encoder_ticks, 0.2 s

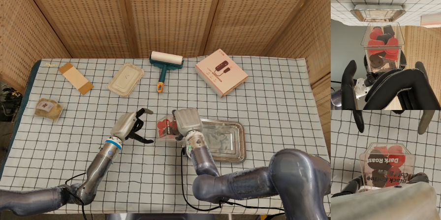R joints 87 -83 4 -104 6 68 -36, 441 -50 133, -3 37 -93, 99 11 1, 68, tips -2 86 131, -8 142 144, -23 81 103, -33 82 79, -50 83 72. L joints -44 -95 -20 -92 49 55 6, 439 50 142, 8 -97 -23, 100 8 2, 96, tips 23 68 139, 31 151 143, 35 78 87, 45 82 71, 57 84 57. Camera 223 -8 857, 37 0 -93, 3 -100 1
3032,1104,2097,862,2118,2824,1635,68,-2,86,131,-8,142,144,-23,81,103,-33,82,79,-50,83,72,1552,972,1819,1003,2610,2669,2122,96,23,68,139,31,151,143,35,78,87,45,82,71,57,84,57

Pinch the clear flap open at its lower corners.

3033,1103,2105,861,2138,2838,1639,22,-2,85,131,-8,142,144,-23,81,103,-33,82,79,-50,83,72,1543,960,1817,1016,2612,2666,2115,94,23,68,139,31,152,143,35,78,87,45,82,71,57,84,57
